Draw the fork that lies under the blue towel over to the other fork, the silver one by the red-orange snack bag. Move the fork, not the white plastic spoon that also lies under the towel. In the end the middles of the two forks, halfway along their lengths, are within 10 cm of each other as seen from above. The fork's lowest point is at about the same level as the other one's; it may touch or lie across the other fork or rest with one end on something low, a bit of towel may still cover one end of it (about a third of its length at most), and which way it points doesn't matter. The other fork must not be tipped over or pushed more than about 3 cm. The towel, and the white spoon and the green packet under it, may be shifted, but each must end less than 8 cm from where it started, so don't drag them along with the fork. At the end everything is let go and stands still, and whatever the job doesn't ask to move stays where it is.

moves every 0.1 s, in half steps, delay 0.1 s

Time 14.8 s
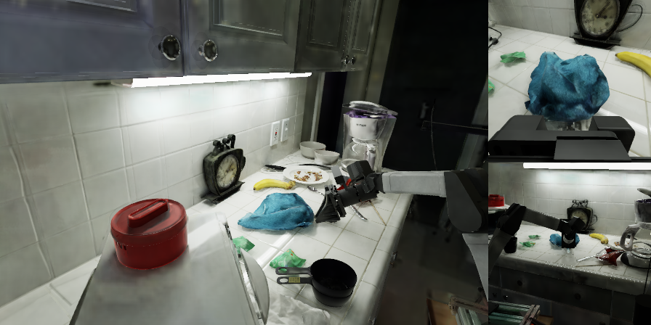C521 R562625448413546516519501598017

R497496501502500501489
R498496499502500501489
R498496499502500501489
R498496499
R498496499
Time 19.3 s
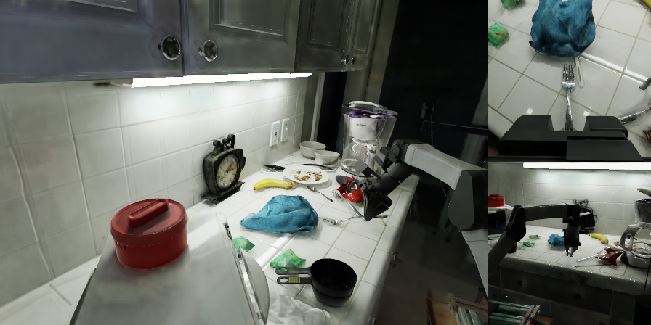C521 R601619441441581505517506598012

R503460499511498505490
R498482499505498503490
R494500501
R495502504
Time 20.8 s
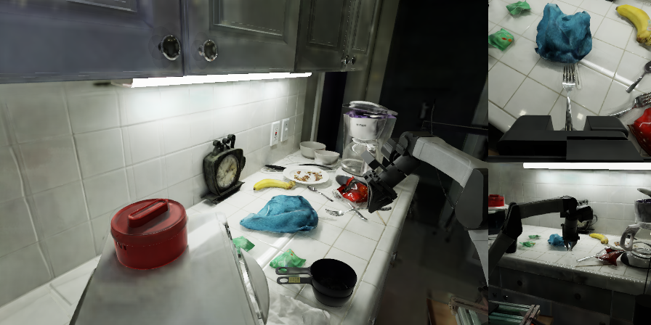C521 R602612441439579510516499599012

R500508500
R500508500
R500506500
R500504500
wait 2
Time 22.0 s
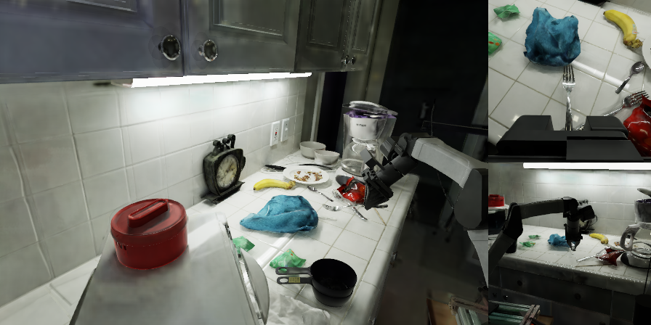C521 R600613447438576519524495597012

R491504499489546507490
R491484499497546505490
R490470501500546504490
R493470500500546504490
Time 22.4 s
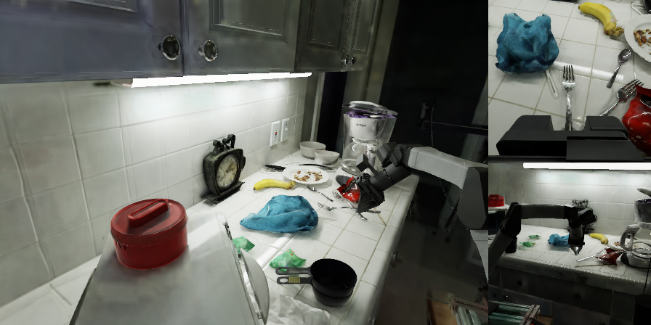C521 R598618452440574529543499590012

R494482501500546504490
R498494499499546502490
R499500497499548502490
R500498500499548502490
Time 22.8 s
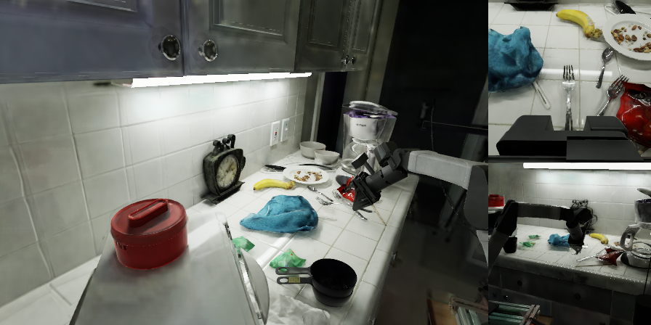C521 R596619456445572542560499580012

R502494501501548503490
R502492504503548502490
R503494502502544501490
R506496499501538498490
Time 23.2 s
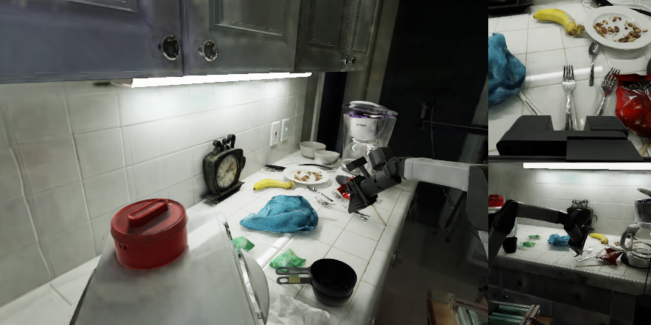C521 R594623459453571553575500566012

R507494497503534499490
R509496496503530499490
R511498493501526498490
R513500494500520496490
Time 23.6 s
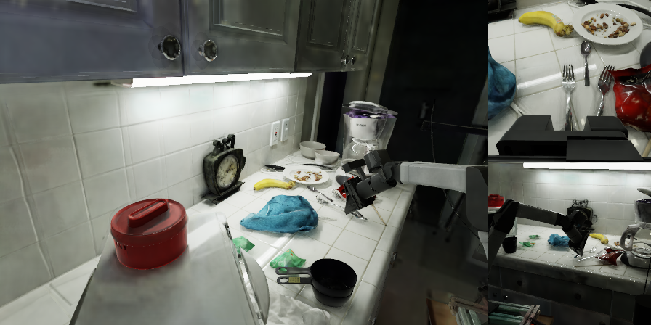C521 R593625461459570558582501557012

R514504492500514496490
R512506491500512496490
R512504491500510496490
R512502489500508496490
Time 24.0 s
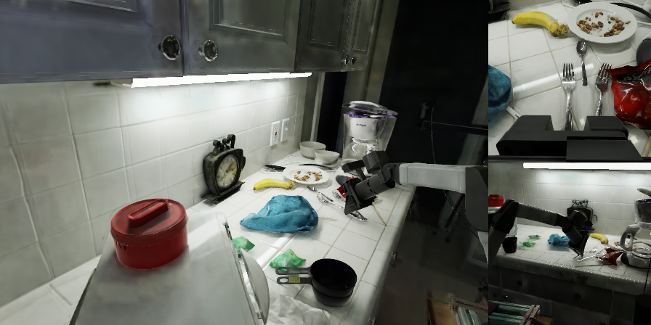C521 R593625461461570560585501553012

R512502489500508496490
R512502489500508496490
R512500489500506496490
R512498489498506496490
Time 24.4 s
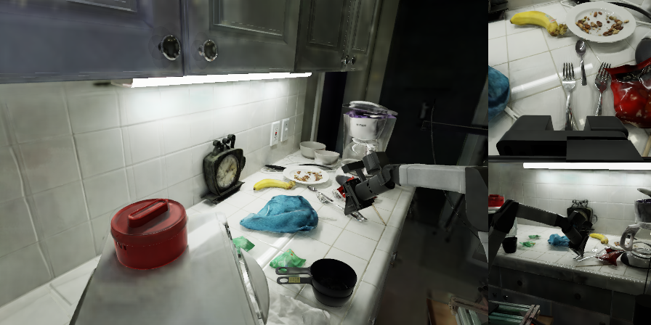C521 R593626461463570561585500552012

R508498491
R506498494
R502498497
hold
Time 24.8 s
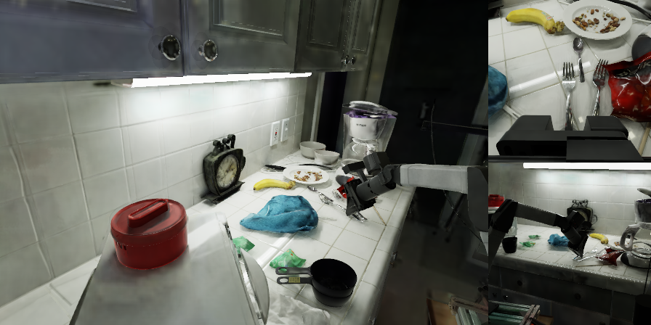C521 R594626460465571561586499550012

hold
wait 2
R500498500502498501519
R500498500502498501519
R498498499502498501518
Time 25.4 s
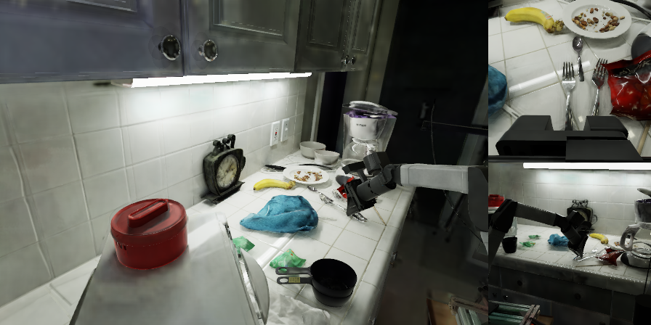C521 R595626460465571561587499550023

hold
hold
hold
hold
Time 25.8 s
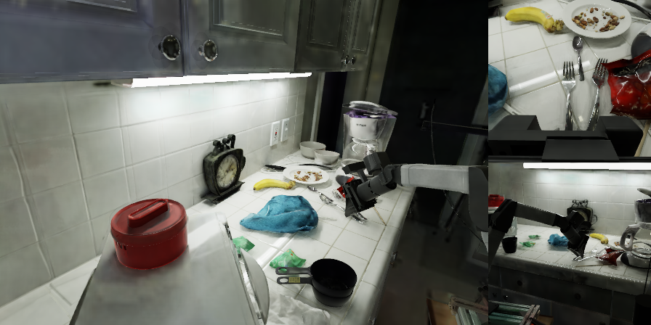C521 R595626460466571561587499550031

hold
R500482500
R502466497
R509438485
R513408480
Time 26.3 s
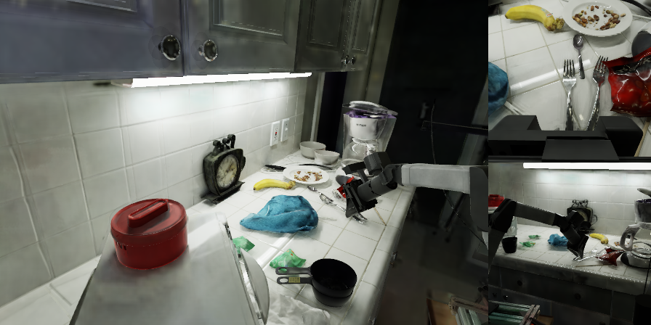C521 R595626458466573559587500550031

R517384480511498502500
R521368482516498505500
R521386489516500505500
R518412494514500504500
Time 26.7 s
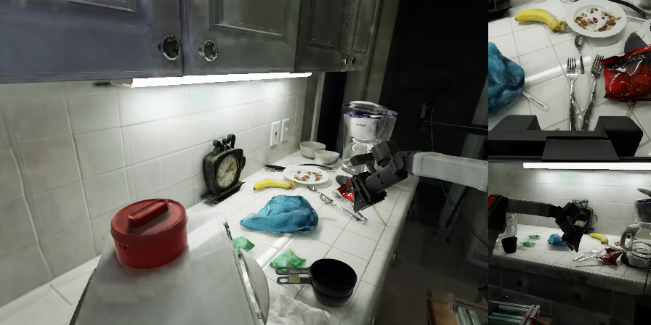C521 R598614451467574558587500550031

R508446503508498503500
R503468507506498501500
R502474513506498501500
R502476513505498503500
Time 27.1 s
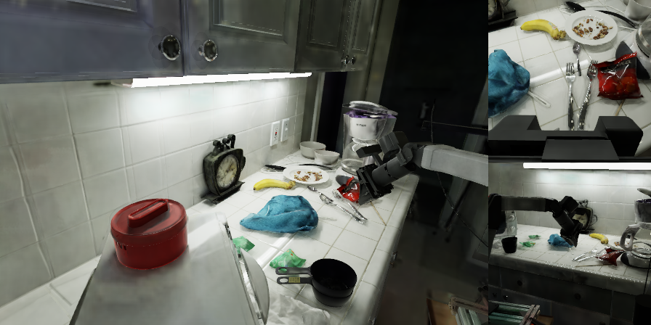C521 R600608449467573560587499549031

R502474513506498501500
R502474513505498503500
R500480512505498503500
R500494507
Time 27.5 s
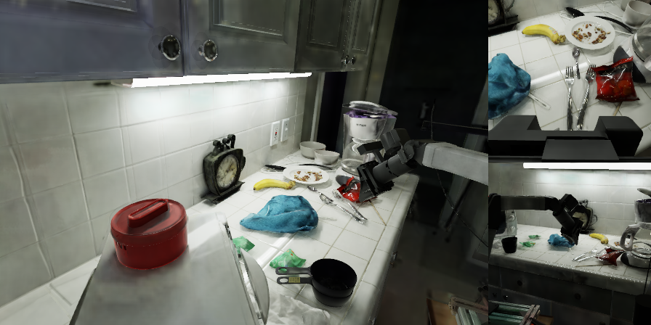C521 R600605450466571561587499550031

R499504502
R499506502
R499506502
R499506502
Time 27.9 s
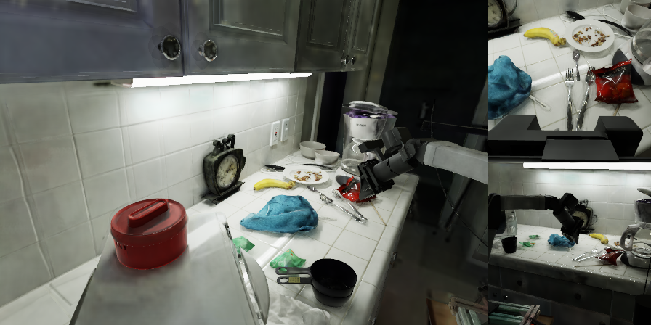C521 R600604451465570562586499550031

R499506502
R499506502
R499506502
R499506502
R499506502
R500506500
R500504500
hold
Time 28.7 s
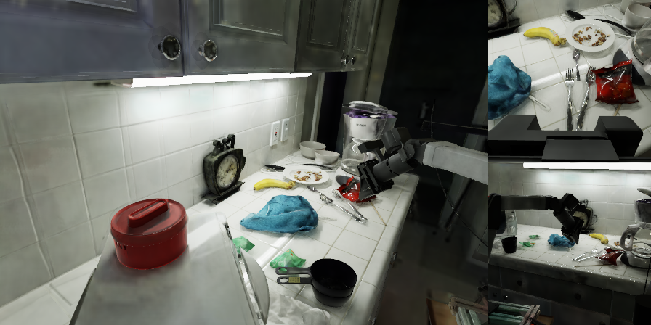C521 R600605451465571561586499550031

hold
hold
hold
hold
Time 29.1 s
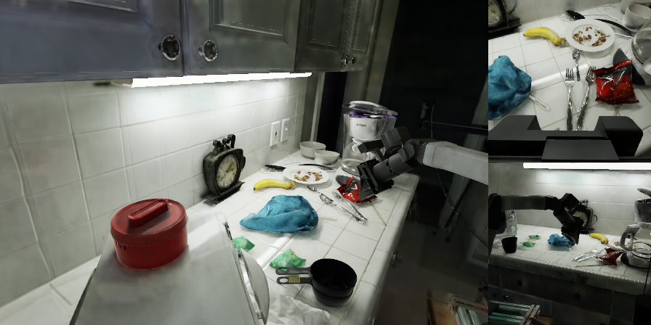C521 R600605451465571561586499550031

hold
hold
hold
hold
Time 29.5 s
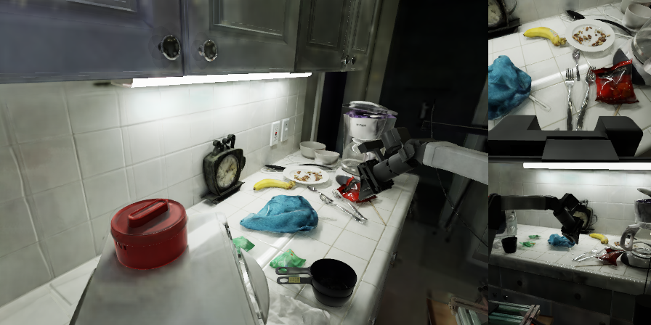C521 R600605451465571561586499550031

hold
hold
hold
hold
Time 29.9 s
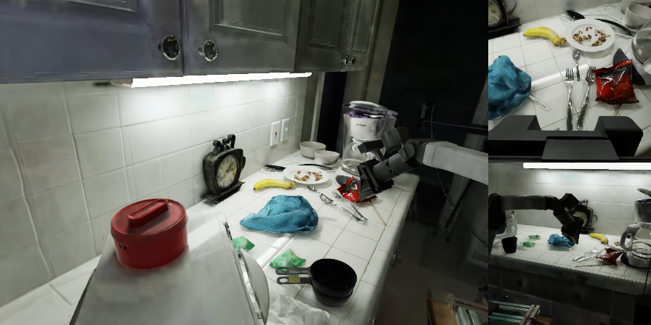C521 R600605451465571561586499550031

done
